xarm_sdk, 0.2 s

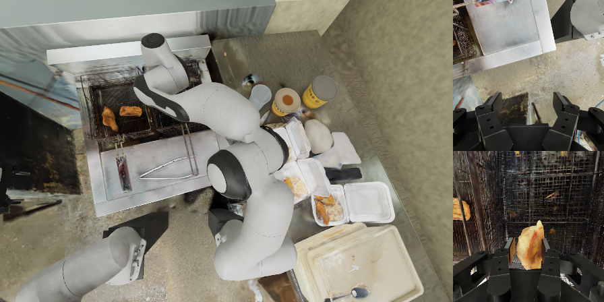R 632 60 130, -4 1 -100, 21 -98 -2, 35. L 236 428 326, 0 0 -100, -100 4 0, 66. Camera 186 -65 965, 22 -16 -96, -5 -99 15
right.set_servo_cartesian([631.9, 59.5, 130.4, -179.0, 2.1, 12.4])
right.set_gripper_position(348)
left.set_servo_cartesian([236.4, 428.3, 326.2, 179.9, -0.3, -92.2])
left.set_gripper_position(664)

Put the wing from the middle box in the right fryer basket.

right.set_servo_cartesian([654.9, 57.0, 59.2, -179.6, 0.3, 11.5])
right.set_gripper_position(239)
left.set_servo_cartesian([236.5, 428.3, 326.3, 179.9, -0.3, -92.2])
